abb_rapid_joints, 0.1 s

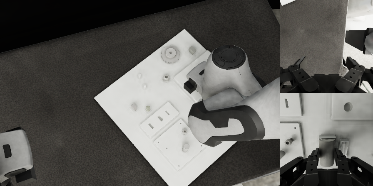R joints -9 9 9 -152 -9 155 -60, 390 -250 51, -11 -4 -99, 39 -92 0, 31. L joints 0 -41 1 -154 -1 112 45, 322 256 310, -3 -2 -100, -100 -3 3, 85. Camera 163 41 1033, 34 -11 -93, -30 -95 0
T_ROB_R: MoveAbsJ [-9.1,8.7,8.8,-152.5,-9.0,154.7,-59.7], vmax, fine, tool0;
T_ROB_R: g_MoveTo 31.0;
T_ROB_L: MoveAbsJ [0.5,-40.8,1.1,-154.3,-0.6,111.8,44.7], vmax, fine, tool0;
T_ROB_L: g_MoveTo 84.9;

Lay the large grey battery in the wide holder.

T_ROB_R: MoveAbsJ [-9.0,10.1,8.7,-151.8,-9.8,155.9,-58.9], vmax, fine, tool0;
T_ROB_R: g_MoveTo 0.2;
